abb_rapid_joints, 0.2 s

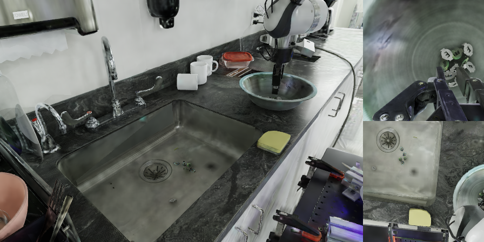R joints -18 7 -19 -139 2 143 -51, 383 -297 195, -3 0 -100, -18 98 1, 21. Camera 193 590 572, 50 -69 -52, -82 -57 -3
MoveAbsJ [-17.8,6.5,-19.2,-138.9,2.4,143.2,-50.5], vmax, fine, tool0;
g_MoveTo 21.1;

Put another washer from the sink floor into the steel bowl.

MoveAbsJ [-18.8,9.0,-18.8,-137.9,5.8,145.9,-54.4], vmax, fine, tool0;
g_MoveTo 0.3;
